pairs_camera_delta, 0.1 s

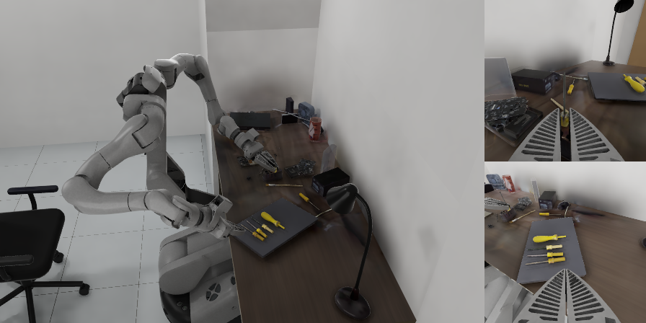R -1 254 1572, 60 31 74, 59 45 -67, 0. L 152 31 2035, 70 63 -34, -67 42 -61, 14. Camera 1239, 0 -83 -56

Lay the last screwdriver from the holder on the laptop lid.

R: position x=+0 y=+0 z=+0 rotation rx=+0.0 ry=+0.0 rz=+0.1 | L: position x=+1 y=-7 z=+2 grip=-14
